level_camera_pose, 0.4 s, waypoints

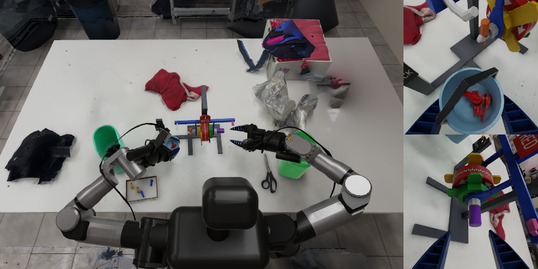R 137 986 580, -83 40 40, -3 -74 67, 51. L -149 1008 535, 47 64 61, 79 -1 -61, 64. Camera 1157, -1 86 51, 100 1 0
R534747395417540540497426567051 L463752384547564561579499439064

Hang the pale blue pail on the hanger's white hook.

R534747395417540540497426567050 L471741385547564561580500440050
